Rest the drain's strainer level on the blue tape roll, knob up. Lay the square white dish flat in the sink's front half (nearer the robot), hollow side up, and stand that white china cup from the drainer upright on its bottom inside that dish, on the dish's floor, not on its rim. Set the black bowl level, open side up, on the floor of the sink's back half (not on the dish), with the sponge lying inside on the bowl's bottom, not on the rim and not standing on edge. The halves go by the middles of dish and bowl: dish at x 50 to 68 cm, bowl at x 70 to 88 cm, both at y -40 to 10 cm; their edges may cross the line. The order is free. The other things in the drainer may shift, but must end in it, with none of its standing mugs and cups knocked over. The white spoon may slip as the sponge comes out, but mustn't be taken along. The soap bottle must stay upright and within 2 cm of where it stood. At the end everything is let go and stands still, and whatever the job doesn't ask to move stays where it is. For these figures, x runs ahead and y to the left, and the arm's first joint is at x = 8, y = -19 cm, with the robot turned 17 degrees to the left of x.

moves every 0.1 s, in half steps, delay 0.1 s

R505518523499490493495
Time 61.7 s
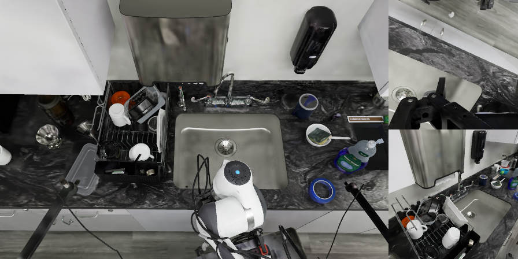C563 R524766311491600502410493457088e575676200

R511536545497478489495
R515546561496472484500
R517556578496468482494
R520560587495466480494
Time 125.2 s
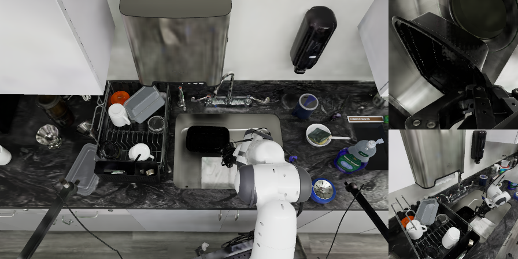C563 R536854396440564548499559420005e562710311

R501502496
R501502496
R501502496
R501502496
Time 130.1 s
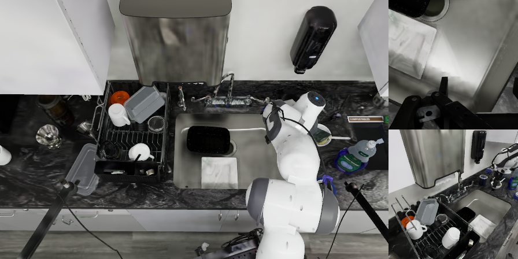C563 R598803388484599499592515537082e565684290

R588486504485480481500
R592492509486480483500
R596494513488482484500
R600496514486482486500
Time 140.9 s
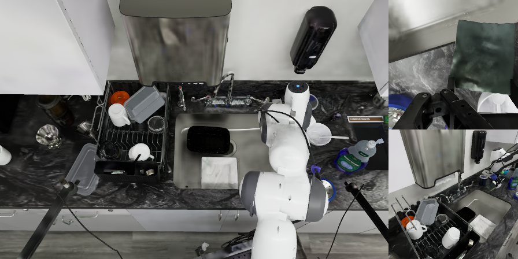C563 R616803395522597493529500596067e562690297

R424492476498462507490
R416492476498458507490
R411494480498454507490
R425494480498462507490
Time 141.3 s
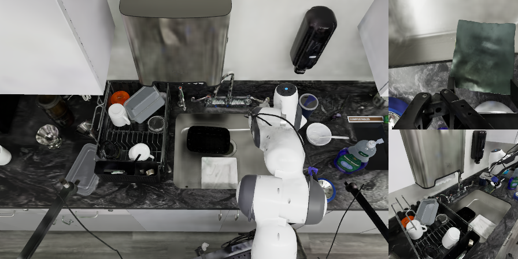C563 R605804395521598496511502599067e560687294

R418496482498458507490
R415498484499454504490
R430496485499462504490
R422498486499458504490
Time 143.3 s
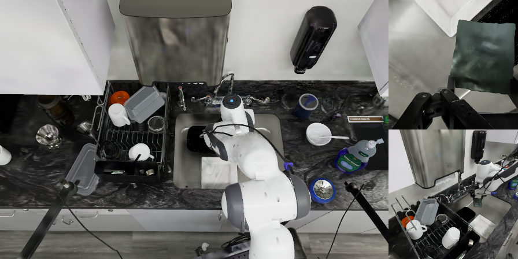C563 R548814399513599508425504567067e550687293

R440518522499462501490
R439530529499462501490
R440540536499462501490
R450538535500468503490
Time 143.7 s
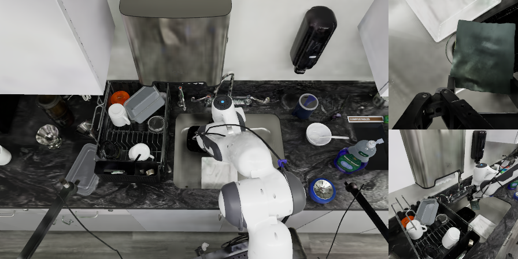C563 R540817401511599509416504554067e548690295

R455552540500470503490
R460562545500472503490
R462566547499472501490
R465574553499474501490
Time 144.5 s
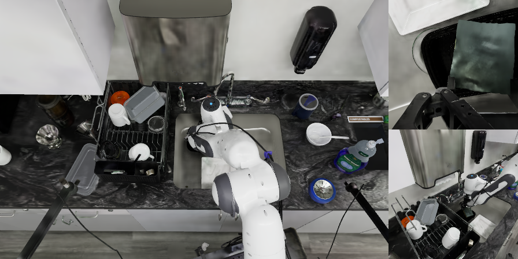C563 R528836410507599510406504533067e545706307

R484566549501488501490
R482566548501488501490
R485552539500490503490
R488548534500492503490
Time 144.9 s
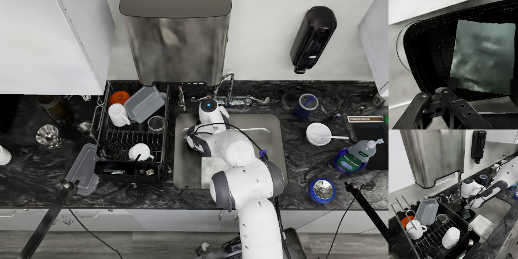C563 R526846416507599510404504528067e544716313

R491540528501494501490
R493536524
R494532520
R494526517
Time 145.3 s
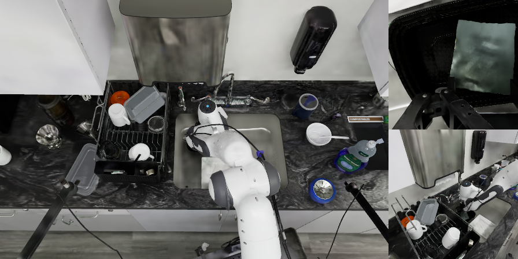C563 R525852418507599510404503528067e544723315

R495522515
R497518511
R498518510
R498518507
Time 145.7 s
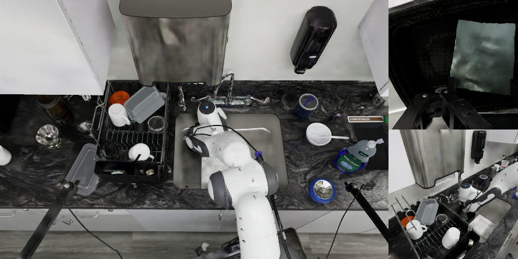C563 R524855419506599510404503528067e543727316

R498514507
R498510507
R500504508
R500500508
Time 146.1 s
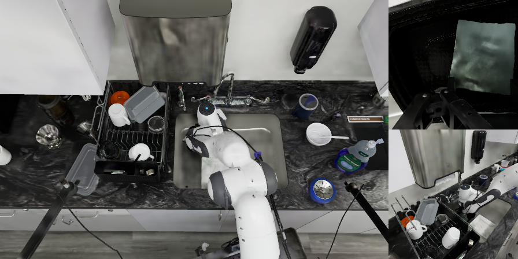C563 R524858419506599510404503528067e543728316

R500498506
R500498506
hold
hold
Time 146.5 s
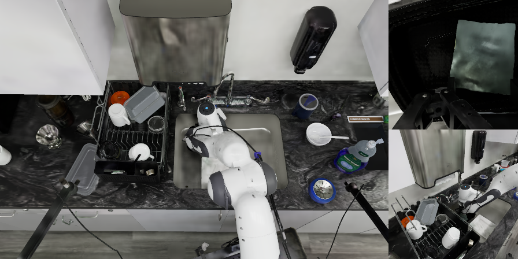C563 R524858420506599511404503527067e543729316

hold
hold
hold
hold
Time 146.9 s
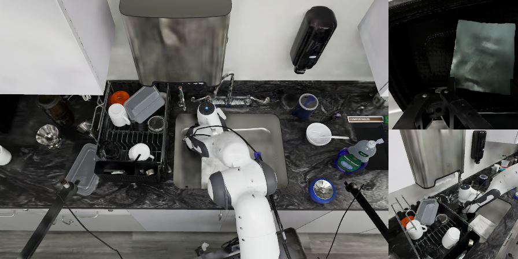C563 R524858420506599511403503526067e543729316

R501500499499500501514
R501500499499500501514
R501498499499500501514
R499498499499502501508
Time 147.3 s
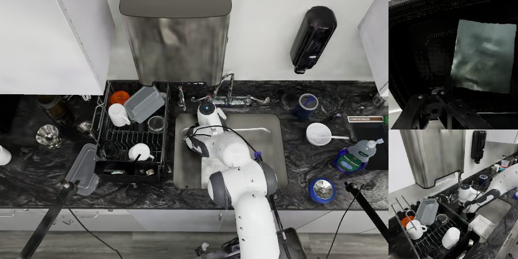C563 R524858420506599511403503526078e543729316

R496460493
R493424487
R494394456494496503500
R496372421490490504500
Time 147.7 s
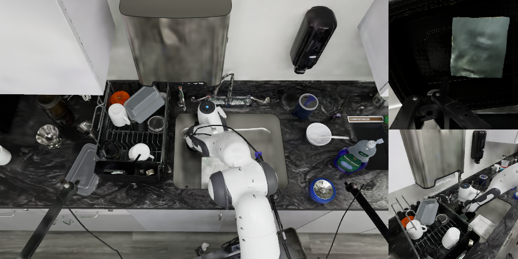C563 R523854422505599512403502525081e544726316

R501366380484484507500
R506398386483488505500
R509400369480486505500
R505398364479484507506
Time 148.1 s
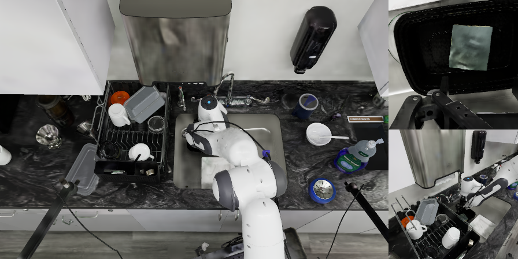C563 R522839415502599511402500519081e547712311

R498386357479482510506
R499408384481488507505
R493396392481486507500
R485388398481484507500
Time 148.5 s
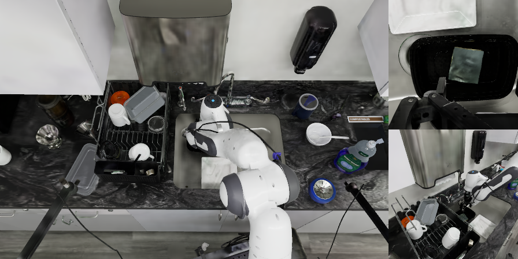C563 R521826403497600504401497510087e550699303

R469372405480482508500
R460356413480480511500
R453348423480478511500
R450346431480478511500
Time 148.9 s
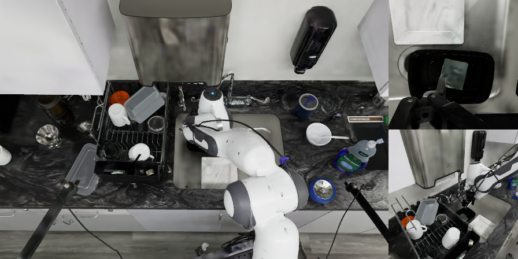C563 R515810395493600496400493500088e552690296

R443354438480478511500
R434362447480480511500
R423382452480480511500
R413396456481480512500
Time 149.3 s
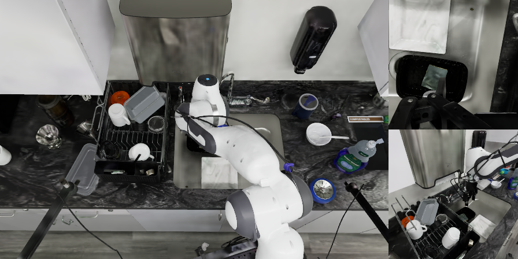C563 R506789388489599487401488489088e551684290

R409420460483482511500
R406440463484484510500
R414458469484486507500
R410474473484488507500
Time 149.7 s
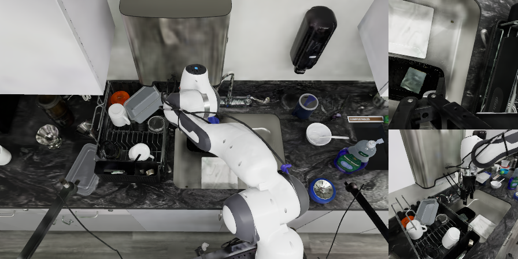C563 R493776383486597480403483481088e549684289

R406484477484490507500
R403488480486490508500
R399492478484492507500
R396494478486494505500
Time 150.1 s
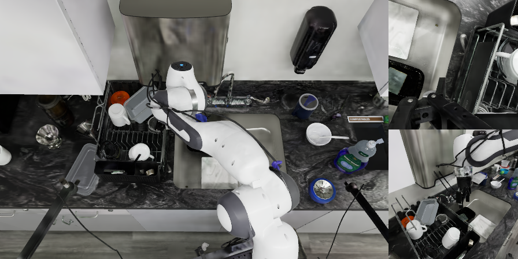C563 R478774380485596475406478473088e545688293

R399494478486494505500
R420496483487498504500
R432496485489498503500
R442496486490500501500
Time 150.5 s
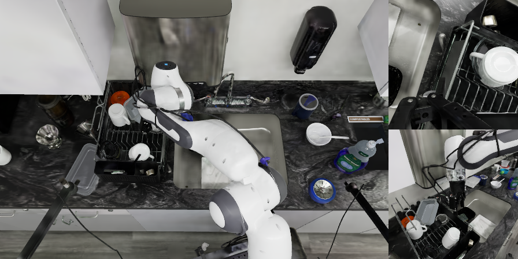C563 R466774378483594471408474469088e540693297

R448494486489500500500
R452494485489502500500
R459494487490502498500
R466496485493502498500
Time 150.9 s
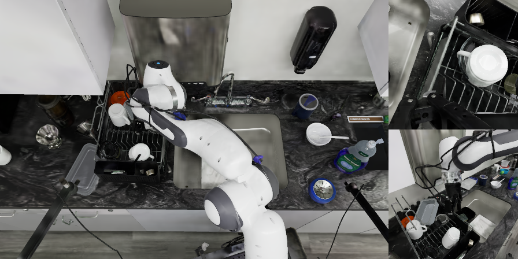C563 R460774378483593469409472468088e537697299

R472496485493502498500
R475496485493502498500
R476494484492502497500
R476496484492502497500
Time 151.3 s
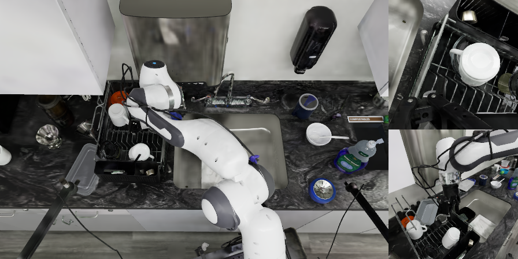C563 R456774377482593468410471467088e535699300

R480496486493502496500
R485496487493504496500
R490496487494504497500
R495496489496504496500
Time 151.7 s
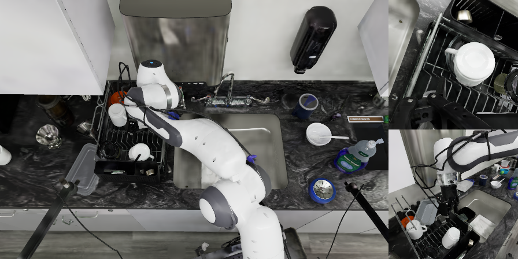C563 R454774377482592467410470467088e534701301

R497496486496504496500
R497496486496504496500
R496498487496504496500
R497498491
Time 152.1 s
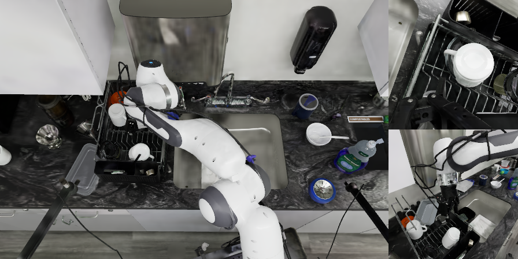C563 R454773376482592466410471468088e534701301

R499498496
hold
R503502503
R503502503
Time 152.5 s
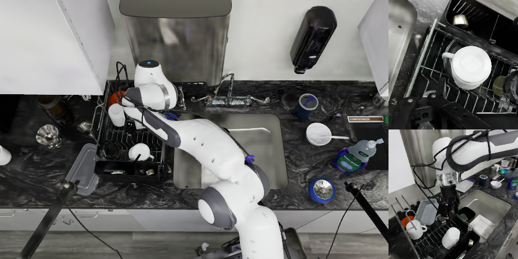C563 R453773375483592465409472469088e533701301

hold
hold
hold
hold
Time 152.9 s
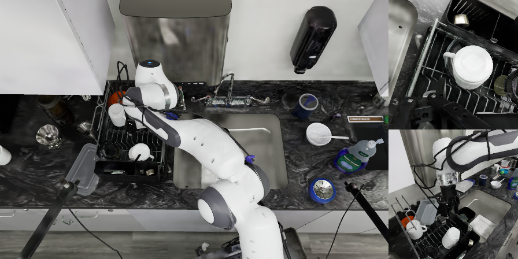C563 R453773375483592465409472470088e533702301

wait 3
R494528491499496501500
R488556481497492500500
R488560479497492500500
R483578477499490501500
R479586481501490501500
R485566490503492503500
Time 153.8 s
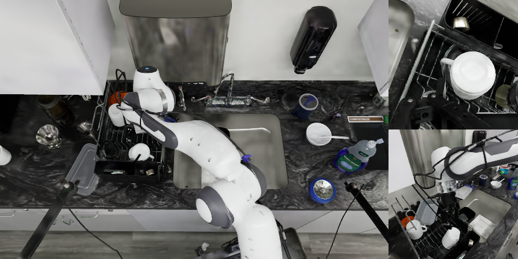C563 R451781372485591461410471468088e532704302

R485566495504494501500
R483566503
R484562507
R484560507506498500500
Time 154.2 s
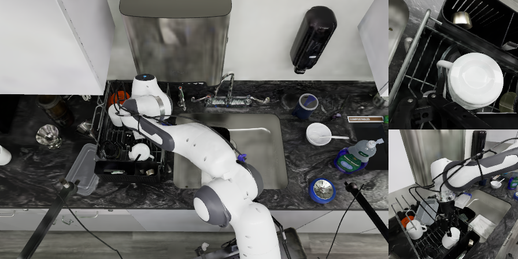C563 R448790370485590459411470466088e530707303

R487550507
R490542510506498500500
R493528513507498502500
R494516514507498502500
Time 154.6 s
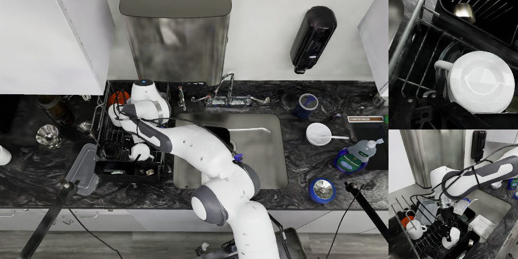C563 R447797369485590458411470466088e528710304

R495508515508498500500
R497504514508498500500
R497504514508498500460
R498506513508498500460
